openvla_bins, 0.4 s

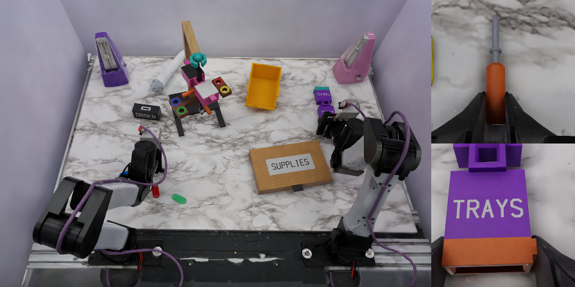R 405 -87 1117, 1 -72 69, 100 2 0, 55. L -199 41 1032, 2 -47 88, 100 5 0, 12. Camera 936, 1 -50 -87

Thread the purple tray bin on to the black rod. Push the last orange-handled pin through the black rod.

128 127 126 127 129 128 129 129 125 126 129 128 128 2
